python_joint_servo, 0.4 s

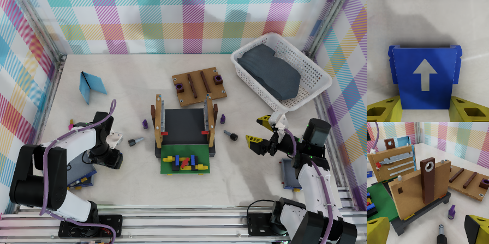R joints -18 55 23 -2 -69 -31, 259 -226 189, 58 79 -21, 81 -59 0, 68. L joints -8 87 41 -43 1 8, 221 271 15, 1 -1 -100, -27 -96 1, 41. Camera -159 -6 967, 50 1 -87, -1 -100 -1
right.servo_j([-0.317, 0.958, 0.406, -0.036, -1.202, -0.545])
right.gripper.move(0.068)
left.servo_j([-0.148, 1.522, 0.719, -0.750, 0.009, 0.140])
left.gripper.move(0.041)

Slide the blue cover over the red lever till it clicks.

right.gripper.move(0.070)
left.servo_j([-0.189, 1.439, 0.821, -0.937, 0.008, 0.092])
left.gripper.move(0.000)
